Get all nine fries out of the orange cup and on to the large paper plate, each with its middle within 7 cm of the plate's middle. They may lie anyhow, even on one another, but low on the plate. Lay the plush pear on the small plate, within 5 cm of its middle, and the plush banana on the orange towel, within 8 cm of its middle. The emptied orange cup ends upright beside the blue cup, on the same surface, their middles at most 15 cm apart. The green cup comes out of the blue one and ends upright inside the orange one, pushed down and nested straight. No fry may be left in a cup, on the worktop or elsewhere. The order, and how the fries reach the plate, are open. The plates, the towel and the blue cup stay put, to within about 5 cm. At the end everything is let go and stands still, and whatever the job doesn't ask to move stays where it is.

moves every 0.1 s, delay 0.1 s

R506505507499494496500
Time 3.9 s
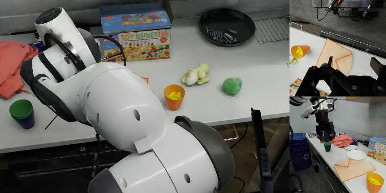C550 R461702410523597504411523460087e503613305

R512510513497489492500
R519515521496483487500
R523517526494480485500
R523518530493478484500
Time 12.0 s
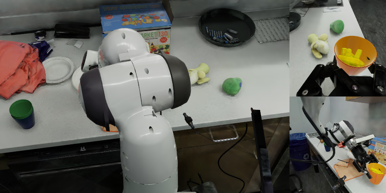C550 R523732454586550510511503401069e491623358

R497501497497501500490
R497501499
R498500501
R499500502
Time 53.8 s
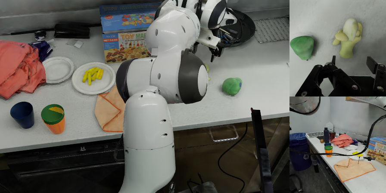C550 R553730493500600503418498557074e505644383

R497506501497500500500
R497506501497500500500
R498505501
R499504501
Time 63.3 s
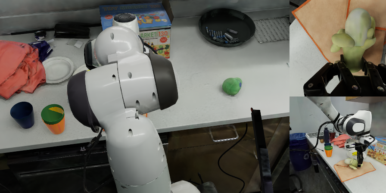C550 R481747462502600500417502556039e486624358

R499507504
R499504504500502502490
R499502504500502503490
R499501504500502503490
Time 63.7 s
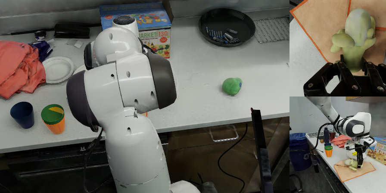C550 R481749462503600500417502556039e485625358

R499501504
R499501503
R499500503
R499500503
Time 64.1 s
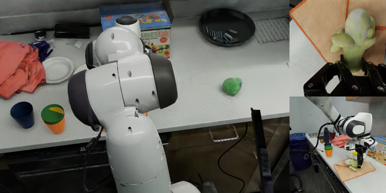C550 R481749462501600500418500558039e486625359

R499500503
hold
hold
hold
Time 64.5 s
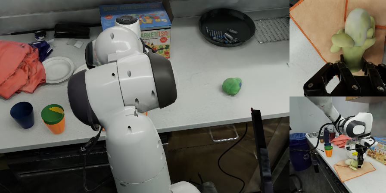C550 R481749463500600500418500557039e485625359

hold
hold
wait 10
R500499499500500500526
R500499499500500500526
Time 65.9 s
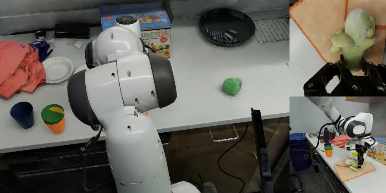C550 R481749463500600500418500557039e485625359

R500499499500500500526
R500499499500500500520
R500499499500500500511
hold
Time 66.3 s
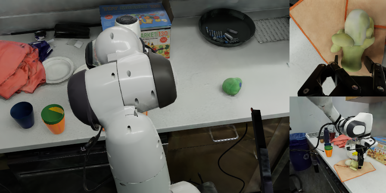C550 R481750463500600500418500557065e485625359

hold
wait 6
R500486499
R500473499
R504453500
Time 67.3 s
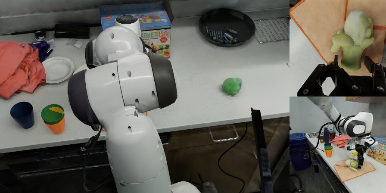C550 R481748463500600500418500557065e486625358

R509439501
R524446501501501498522
R535459501501502497522
R545480501500502497520
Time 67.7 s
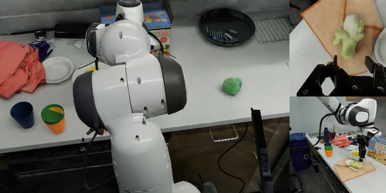C550 R483733463498600500417498556072e490621353

R550494502500502497510
R552502504500500497500
R552504504500500496500
R551505504499500497500
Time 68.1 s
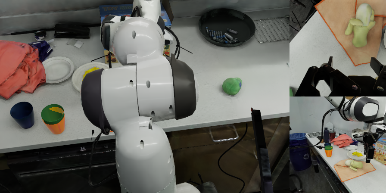C550 R496728464498600501419498559087e494620351

R550505504499500497500
R550505506499500497500
R550505507500500497500
R549506509
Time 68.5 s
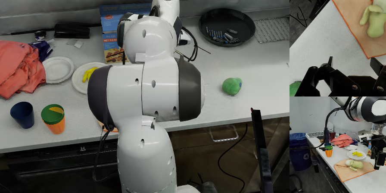C550 R511728463498600501420498559087e497620352

R549506510
R549506511
R548507511
R548507511499500499500
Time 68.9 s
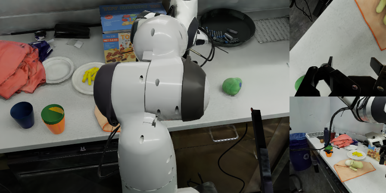C550 R525728464499600501420499559087e499621354

R548507511
R548507512499501499500
R549507512
R549508512
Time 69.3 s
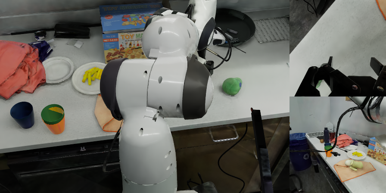C550 R539728464499600501420499560087e502622358

R549508512
R550508513
R550508513499501498500
R550508513
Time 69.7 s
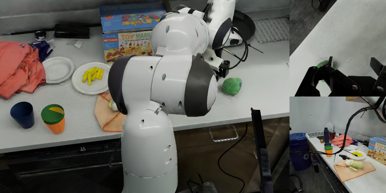C550 R553729465499600501421499561087e505625362

R548509512
R536508512
R532508511
R527508511
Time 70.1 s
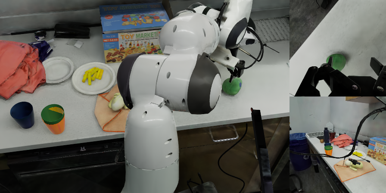C550 R566729466500600500421499562087e508629367

R525507511
R524507510
R519507510
R516507509500500500500
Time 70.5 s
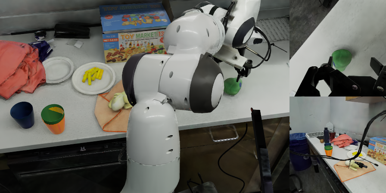C550 R572730467500600500421500562087e510631369

R514507509
R514507508
R514507508
R514507508
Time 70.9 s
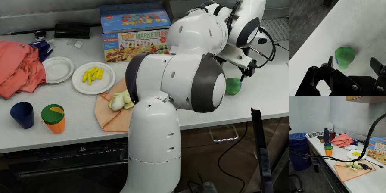C550 R575730467499600500421499562087e512632371

R512507508
R509507508
R506507508
R504507508
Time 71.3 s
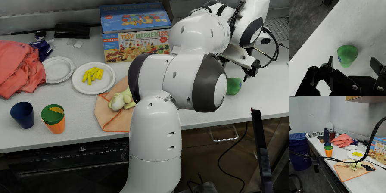C550 R578730467500600500421499562087e513633372

R503507508
R503506507
R503505504
R502502502
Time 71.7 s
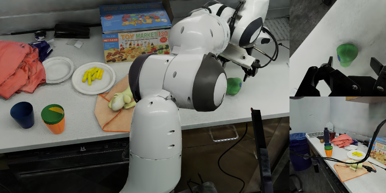C550 R579731469500600500421500562087e513635373

hold
hold
R499498499
R498499499
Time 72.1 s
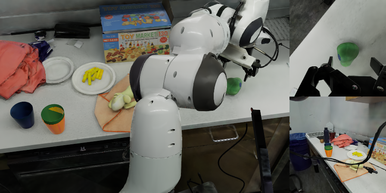C550 R579732470500600500421500561087e513636374

R498499499
R498499499
R499499499
R499499499
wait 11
R500512498
R500523498
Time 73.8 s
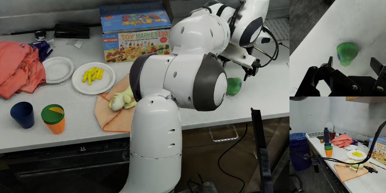C550 R579732470500600500421500561087e513635374

R501533499
R504539502
R506538504
R507535505
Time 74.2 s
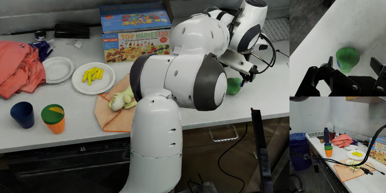C550 R577739468498600499421499562087e514636375

R507529505
R507525506501500497500
R507521506501500497500
R507518506
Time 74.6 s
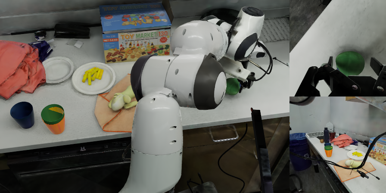C550 R577747468498600499421499562087e514639377

R507513506
R508510506
R508507506
R507506506
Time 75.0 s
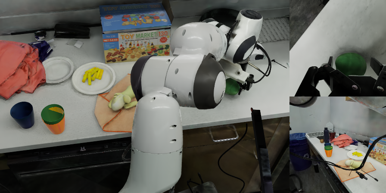C550 R577749468499600498421500562087e514640378

R507506506
R507506506
R506506505501500498460
R504504503501500499460
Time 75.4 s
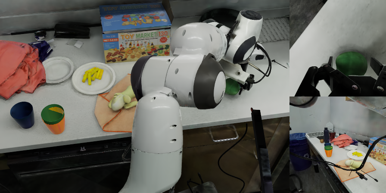C550 R578750468500600499422500562086e514640378

R503502502501500500460
R502500502500500500460
R501498501500500500460
R500499501500500500460
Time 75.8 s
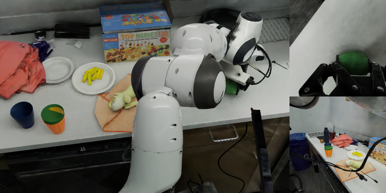C550 R579751469500600500422500562059e514641379

R500499501500500500460
R500499501500500500460
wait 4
R499486499
R498472500
R491457500
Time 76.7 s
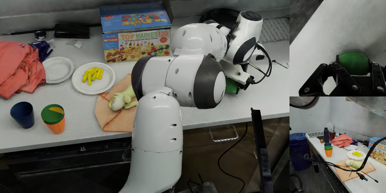C550 R579750470501600501422500562059e514640378

R484446497
R486455493
R490469490497501499490
R495485488496501498490
